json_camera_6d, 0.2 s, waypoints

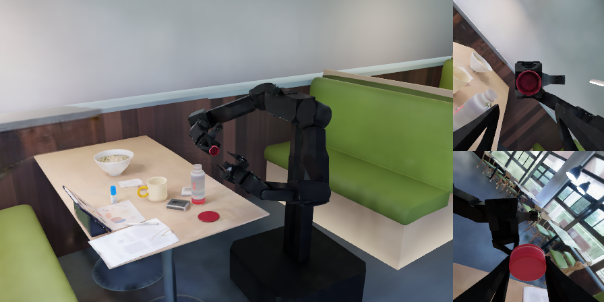R -55 -4 1732, 38 36 -86, -70 -50 -51, 40. L -9 37 1687, -63 -53 56, 61 -79 -7, 66. Base. Camera 879, 0 -94 -34
{"right": {"position": [-0.055, -0.004, 1.732], "rotation": [0.611, -0.790, -0.060, -0.697, -0.500, -0.513], "gripper": 0.040}, "left": {"position": [-0.009, 0.037, 1.687], "rotation": [-0.480, -0.299, -0.824, 0.606, -0.793, -0.066], "gripper": 0.066}, "base": [0.000, 0.000, 0.000]}

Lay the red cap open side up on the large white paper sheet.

{"right": {"position": [-0.055, -0.004, 1.732], "rotation": [0.611, -0.789, -0.059, -0.696, -0.501, -0.515], "gripper": 0.026}, "left": {"position": [-0.009, 0.037, 1.687], "rotation": [-0.482, -0.298, -0.824, 0.606, -0.793, -0.068], "gripper": 0.068}, "base": [0.009, 0.000, -0.021]}
